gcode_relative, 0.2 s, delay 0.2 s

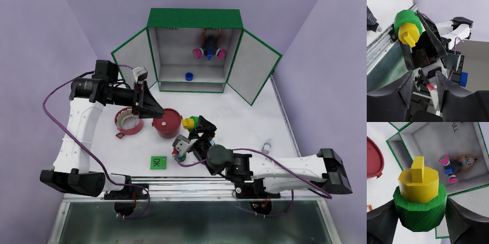R 202 -10 282, 88 47 -6, 29 -44 85, 62. L 201 116 376, 5 -94 -33, -14 -33 93, 34. Camera -107 37 850, 49 0 -87, -1 -100 0

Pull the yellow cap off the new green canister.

T1 G91 G1 X0.5 Y11.8 Z9.9 A-3.0 B-3.4 C-3.8 S20.9
T2 G91 G1 X0.0 Y0.0 Z0.0 A0.0 B0.0 C0.0 S35.6
